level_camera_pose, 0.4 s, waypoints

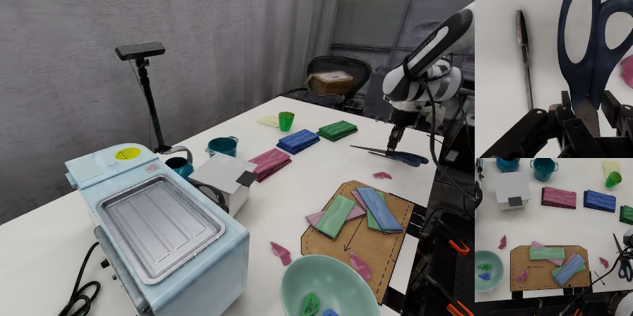R 567 455 736, 2 100 -3, -63 -1 -77, 38. Camera 523, 0 55 84, 100 0 0
R642614434502600497437499423038

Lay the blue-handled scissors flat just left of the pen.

R648625434500600500428500431000
